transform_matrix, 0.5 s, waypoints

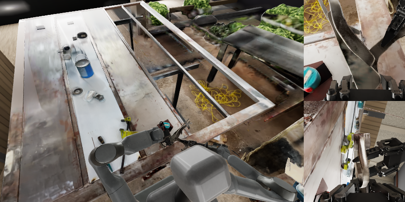R 327 -263 111, 72 69 -7, -12 22 97, 14. L 374 -208 98, 7 -57 -82, -97 14 -18, 53. Camera -13 156 1178, 58 -28 -77, -44 -90 0
right matrix: -0.688 -0.120 0.716 0.327 0.684 0.221 0.695 -0.263 -0.242 0.968 -0.070 0.111; gripper: 0.014
left matrix: -0.222 -0.973 0.070 0.374 -0.809 0.143 -0.571 -0.208 0.545 -0.183 -0.818 0.098; gripper: 0.053

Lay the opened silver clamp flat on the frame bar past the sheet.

right matrix: -0.784 -0.130 0.607 0.347 0.570 0.237 0.787 -0.273 -0.246 0.963 -0.112 0.115; gripper: 0.000
left matrix: -0.225 -0.973 0.052 0.369 -0.804 0.156 -0.573 -0.209 0.550 -0.171 -0.818 0.098; gripper: 0.013
